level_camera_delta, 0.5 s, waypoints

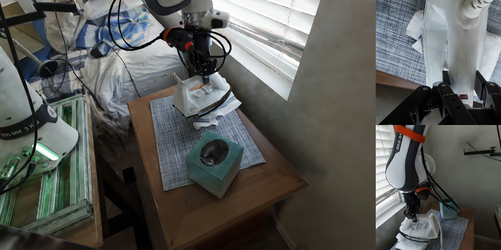R 3 388 571, 0 100 -5, -53 4 85, 35. Camera 552, -9 73 67, 99 13 0

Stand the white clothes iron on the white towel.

R508522509502498499465
